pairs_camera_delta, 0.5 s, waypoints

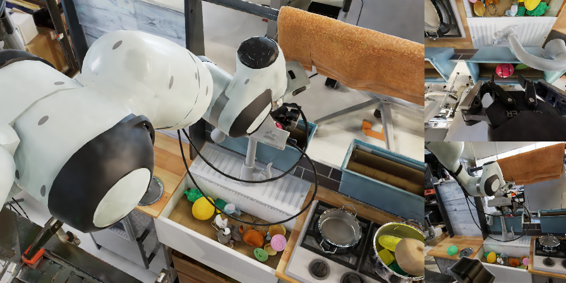R 147 -49 995, 21 30 93, -89 -33 30, 68. Camera 921, 0 -64 -77

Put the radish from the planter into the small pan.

position x=+4 y=+15 z=+33 rotation rx=-4.3 ry=-1.8 rz=+1.4 grip=-4
